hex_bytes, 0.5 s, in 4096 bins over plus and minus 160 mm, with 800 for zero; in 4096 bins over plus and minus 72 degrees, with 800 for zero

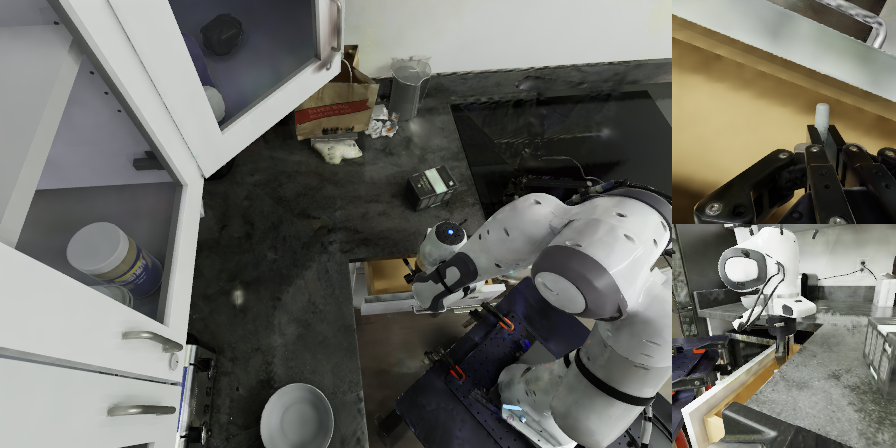R 268 1117 373, -1 100 0, -89 -1 -45, 10. Camera 1031, 0 89 46, 100 0 0

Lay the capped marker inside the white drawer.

7C67EE9B18077FD858B9F
